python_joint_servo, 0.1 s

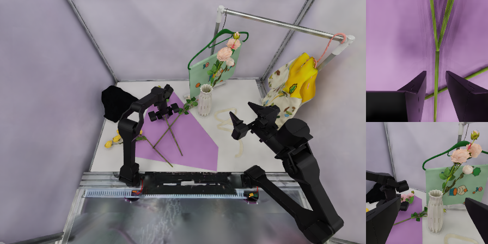R joints 29 32 56 -31 -1 0, 204 -191 391, 86 49 -11, 50 -87 -1, 86. L joints -21 124 95 -63 0 -45, 376 158 43, -2 1 -100, 41 -91 -2, 24. Camera -110 13 855, 49 3 -87, 1 -100 -3
right.servo_j([0.501, 0.555, 0.980, -0.536, -0.021, 0.007])
right.gripper.move(0.086)
left.servo_j([-0.373, 2.156, 1.658, -1.096, -0.002, -0.792])
left.gripper.move(0.024)

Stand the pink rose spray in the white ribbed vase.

right.servo_j([0.503, 0.567, 0.989, -0.548, -0.019, 0.008])
left.servo_j([-0.373, 2.156, 1.646, -1.082, -0.002, -0.796])
